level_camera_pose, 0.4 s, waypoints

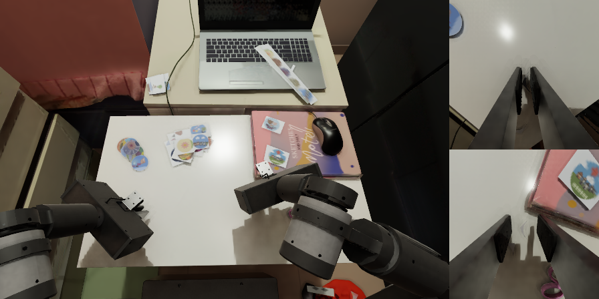R 101 556 153, -11 95 29, 93 0 36, 31. L -191 564 86, 16 97 20, 75 1 -66, 9. Camera 599, 2 91 41, 100 -2 0
R525639288489595529593500536031 L452641271516597520575501434009

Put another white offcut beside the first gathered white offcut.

R525639288489595529593500536030 L452633272517596520575501434000
